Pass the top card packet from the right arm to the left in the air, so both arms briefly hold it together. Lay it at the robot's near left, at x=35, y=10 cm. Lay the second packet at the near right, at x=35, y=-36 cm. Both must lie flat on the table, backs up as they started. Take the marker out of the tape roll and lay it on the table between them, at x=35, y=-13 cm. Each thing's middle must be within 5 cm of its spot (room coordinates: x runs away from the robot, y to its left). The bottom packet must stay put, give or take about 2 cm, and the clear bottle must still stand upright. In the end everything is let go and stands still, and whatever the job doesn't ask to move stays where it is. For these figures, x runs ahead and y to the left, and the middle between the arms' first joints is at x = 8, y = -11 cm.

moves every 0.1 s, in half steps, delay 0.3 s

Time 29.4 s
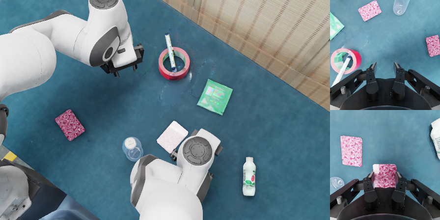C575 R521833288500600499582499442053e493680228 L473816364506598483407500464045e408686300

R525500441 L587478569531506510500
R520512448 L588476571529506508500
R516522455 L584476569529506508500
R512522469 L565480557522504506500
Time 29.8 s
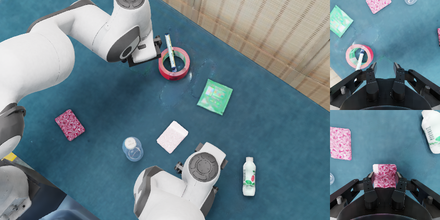C575 R524834279500600499582499442053e492679224 L485814372502600494405500469045e415689301

R509524478 L555484550521502505500
R510526485 L547488547520500506500
R512526489 L541486544518500505500
R512526489 L538486541518500505500
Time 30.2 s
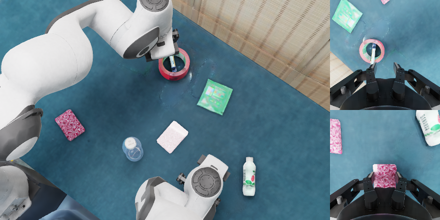C575 R525836273500600500582500442053e493679222 L496812379499600505403500474045e421693303

R512524492 L531484534515498505500
R513522493 L526488531514498503500
R511522495 L520492528513498505500
R511522498 L516494526511498503500
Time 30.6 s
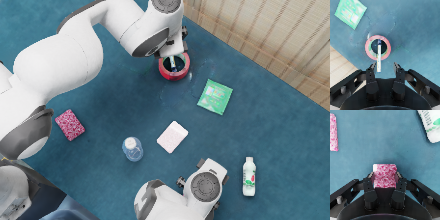C575 R524838271500600500582500442053e494679225 L501812383498600510403500476045e425697304

R510522496 L516496526511496503500
R509524497 L518496525511496503500
R507522499 L516492523513496502500
R508518500 L513488520513496502500
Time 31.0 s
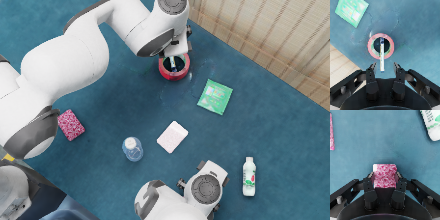C575 R525840270500600500582500442053e496680227 L504814385497599512403500478045e428699305

R508514500 L511484520511496500500
R510510502 L509482519511496500500
R511508503 L506480519511496500500
R510508505 L508482517511496500500
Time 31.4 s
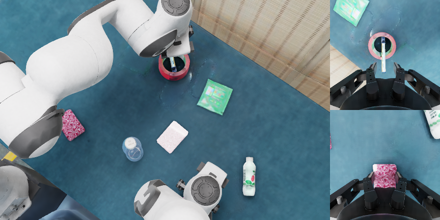C575 R524842269500600500582500442053e497681229 L505815385496599512403499478045e429700305

R508506506 L507484513508498500500
R505504506 L507490507
R501502504 L504496504
hold
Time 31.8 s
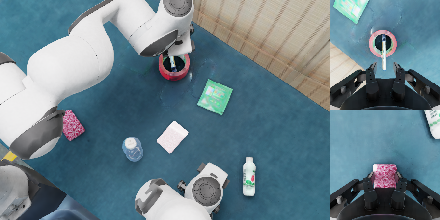C575 R525842269500600500582500443053e498681230 L506814387495599516403499477045e429700305

hold
hold
hold
hold
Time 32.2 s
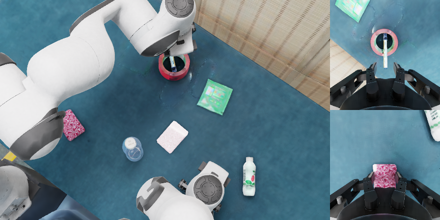C575 R526843269500600500582500443053e498682232 L506813388495598517403500476045e430700304

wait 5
R499498499501500499531 L496518507494500497500
R499498499501500499531 L491536517489500497500
R499498499500500500531 L491556520485500495500
R499498499500500500525 L497570517480500494500
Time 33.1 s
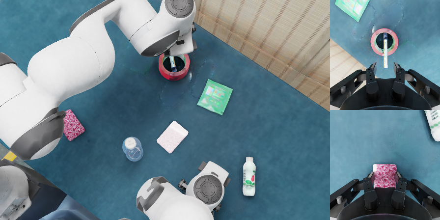C575 R526843269500600500582500443053e498682232 L506813388495598517403500476045e430701305

R499480499500500500516 L505564514485502492500
R501462499500500500507 L512554507489502494500
R510438496 L518532502492502494500
R513424493 L520514498493504496500
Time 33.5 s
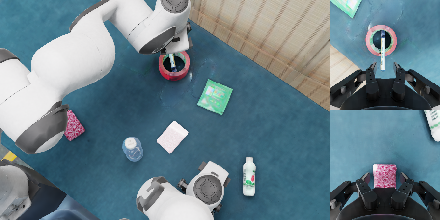C575 R526843270500600500582500443081e498681231 L503820390495599513403499475045e431703308

R512432492 L520502498495504494500
R515436489 L517496498495502494460
R516446485 L513496499495502494460
R519454482 L513498499495502494460
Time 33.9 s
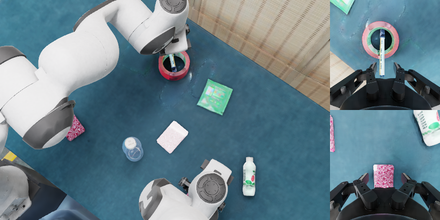C575 R528837271500600501583500444084e495679223 L503826391495599511403498475045e433707311

R520460481 L510500499494502497468
R518470481 L506500500496502498477
R518476484 L501502499497502500486
R518478484 L500502497497500500488
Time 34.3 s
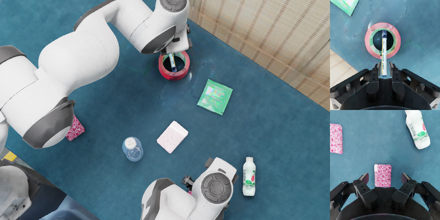C575 R530829271500600502583501444084e490677213 L504826391497599510403500475018e433707311

R518480484 L497502497499500501488
R520480484 L497502497499500501488
R522478485 L497502497
R523482487 L497502497
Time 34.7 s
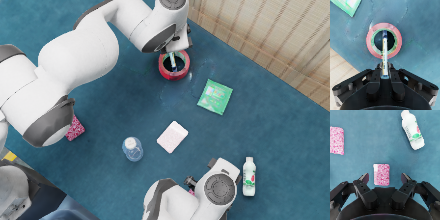C575 R531826270500600502583501444084e488677209 L505826391499600509403501476012e432707312

R519486488 L497502497
R516490488 L497502497
R515492486 L497502497
R515494486 L497502497
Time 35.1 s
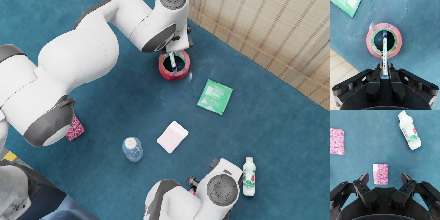C575 R532824270500600502582501443084e486677206 L505826391498600509403501476012e432707312

R515494486
R513494491
R509496495
R504498499
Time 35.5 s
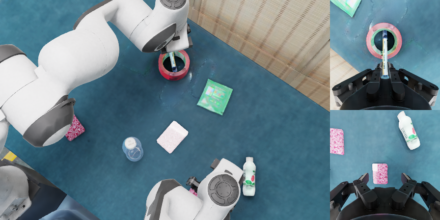C575 R533823269500600502582501443084e486677206 L505826391498600509403500476012e432707312

hold
hold
hold
L497482503
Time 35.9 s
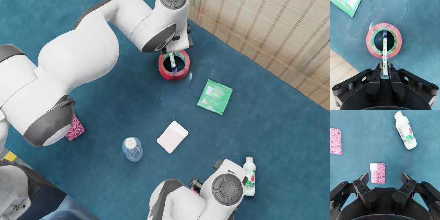C575 R534823268500600500582500443084e486677205 L505826391498600508403500476012e432707312

L496462507
L494434508
L493408510
L478400494497500497490
L458404476493500496490
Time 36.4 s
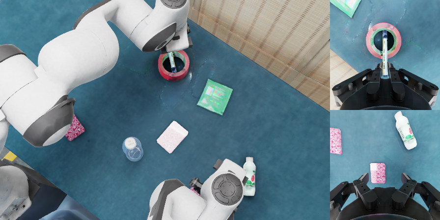C575 R534823268500600500582500443084e486677205 L504825391497600507403499476012e432707312

L439430458489500494490
L426454441485500492490
L420476429483498491490
L418486424483498491490
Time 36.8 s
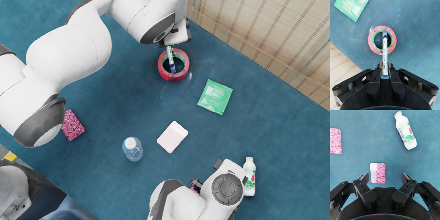C575 R534823268500600500582500443084e486677205 L502815390497600504403498476012e428702310

L419490422483498491490
L422492422486500491490
L423492424486500491490
L426492424488498490490
